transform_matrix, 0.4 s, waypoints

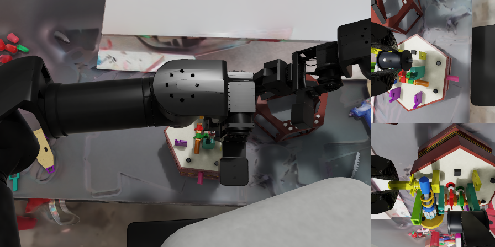R 483 -79 158, 11 71 -70, 12 69 72, 16. L 364 -39 221, 13 -2 -99, 7 100 -1, 31. Camera 151 56 914, 31 -2 -95, -5 -100 0
right matrix: -0.987 0.117 0.111 0.483 0.161 0.685 0.710 -0.079 0.007 0.719 -0.695 0.158; gripper: 0.016
left matrix: -0.989 0.072 0.133 0.364 0.070 0.997 -0.019 -0.039 -0.134 -0.010 -0.991 0.221; gripper: 0.031

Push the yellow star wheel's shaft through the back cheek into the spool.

right matrix: -0.987 0.116 0.110 0.483 0.160 0.686 0.710 -0.079 0.007 0.719 -0.695 0.158; gripper: 0.000
left matrix: -0.977 0.129 0.167 0.370 0.130 0.991 -0.004 -0.051 -0.166 0.018 -0.986 0.207; gripper: 0.000
